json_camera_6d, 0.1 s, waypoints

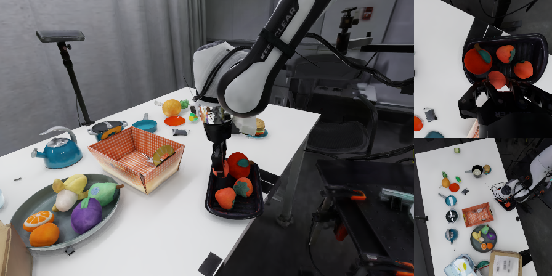R 44 92 652, 11 86 50, -15 51 -85, 46. Camera 459, -2 -87 -49
{"arm": {"position": [0.044, 0.092, 0.652], "rotation": [0.982, -0.018, -0.186, -0.151, 0.510, -0.847], "gripper": 0.046}}

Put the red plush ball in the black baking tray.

{"arm": {"position": [0.047, 0.104, 0.660], "rotation": [0.982, -0.015, -0.188, -0.152, 0.524, -0.838], "gripper": 0.006}}
